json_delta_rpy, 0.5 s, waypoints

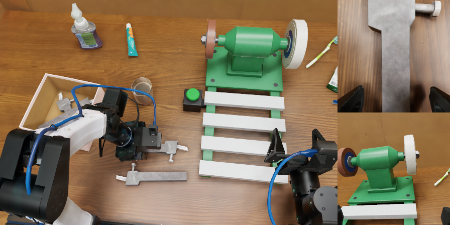R 247 -246 194, 100 3 -2, 3 -99 -13, 93. L 256 137 20, -1 -42 -91, -100 -1 1, 61. Camera -4 2 846, 42 7 -91, 5 -100 -6

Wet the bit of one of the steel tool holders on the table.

{"right": {"position": {"x": 0.0, "y": 0.0, "z": 0.1}}, "left": {"position": {"x": -2.0, "y": -0.4, "z": -3.8}, "rotation": {"roll": 0.0, "pitch": 0.6, "yaw": 0.2}, "grip": 0.64}}
